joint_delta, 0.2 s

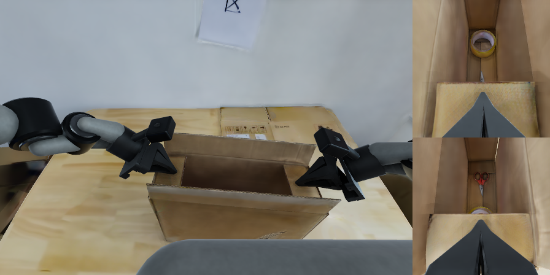R joints -86 91 -108 -124 36 -7 -43, 293 -145 297, 6 72 -70, 100 -9 0, 0. L joints -93 75 -112 -111 41 -15 -48, 321 133 298, -6 -72 -69, -100 10 -1, 0. Torso joints 699. Base. Camera 66 62 671, 69 -1 -72, 0 -100 1

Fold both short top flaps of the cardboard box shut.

R500500500500498501502500 L499500500500498502500500 B500500500
